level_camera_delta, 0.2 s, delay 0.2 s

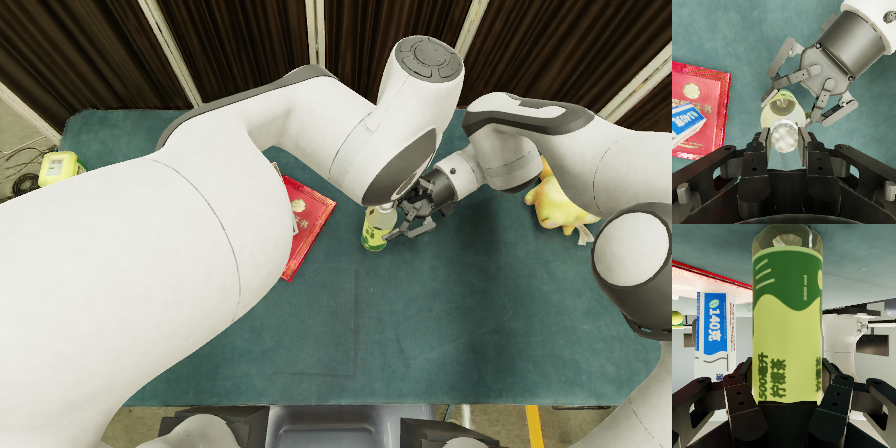R 95 752 292, -85 19 -49, 49 0 -87, 55. L 94 629 293, 0 100 1, 95 0 -32, 26. Camera 864, 1 93 36, 100 -1 0

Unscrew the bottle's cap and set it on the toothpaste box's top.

R500500500500500500460 L500501499499429500474
